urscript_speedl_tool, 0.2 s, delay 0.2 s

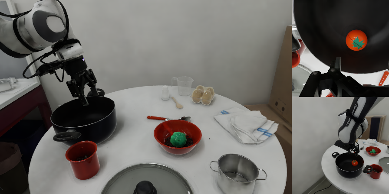R -225 299 622, 24 97 -7, 22 2 98, 78. Camera 453, -3 44 90, 100 7 0

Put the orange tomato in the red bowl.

speedl(in_tool([0.002, 0.000, 0.127, -0.04, 0.00, 0.01]), a=5)
rq_move(28)
